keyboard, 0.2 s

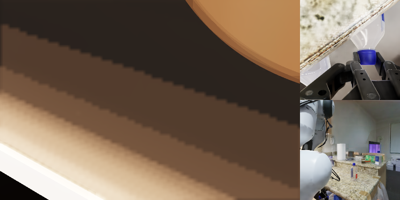R 59 803 712, -6 89 46, 93 -12 36, 30. Camera 741, 0 63 78, 100 0 0

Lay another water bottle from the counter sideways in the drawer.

> a4 f3 w2 q4 j2 x30
